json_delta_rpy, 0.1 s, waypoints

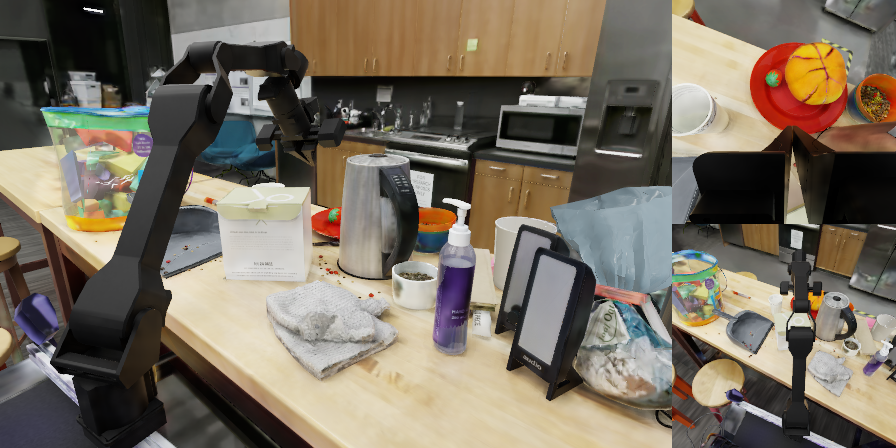R 543 153 196, 57 2 -82, 18 -98 10, 0. Camera -163 -399 362, 78 54 -33, 57 -82 -1

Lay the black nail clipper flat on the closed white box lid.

{"arm": {"position": {"x": 14.0, "y": 6.6, "z": -64.7}, "rotation": {"roll": 6.6, "pitch": 1.8, "yaw": -10.5}}}
